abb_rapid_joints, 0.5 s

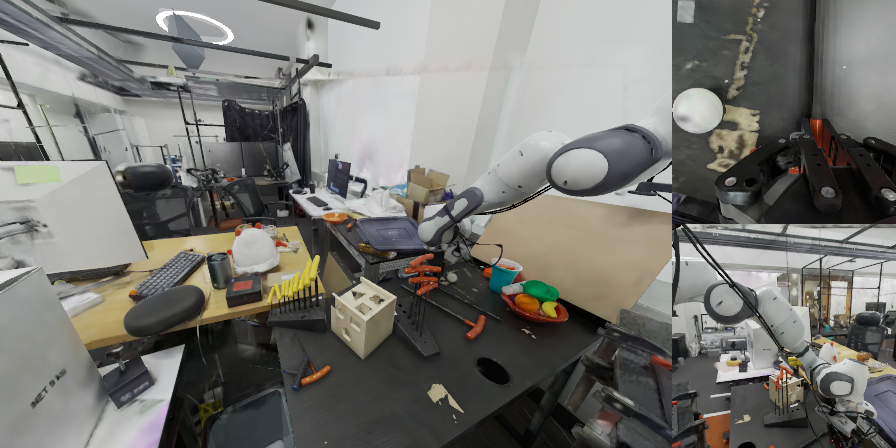R joints -17 81 -8 -61 7 132 -24, 614 -271 16, -18 0 -98, 2 100 0, 12. Camera 324 529 564, 71 -61 -35, -65 -76 1
MoveAbsJ [-17.1,80.5,-8.4,-60.9,6.9,132.1,-24.5], vmax, fine, tool0;
g_MoveTo 12.0;

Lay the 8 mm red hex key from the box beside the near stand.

MoveAbsJ [-17.1,80.3,-8.3,-61.1,7.2,132.3,-25.0], vmax, fine, tool0;
g_MoveTo 0.4;
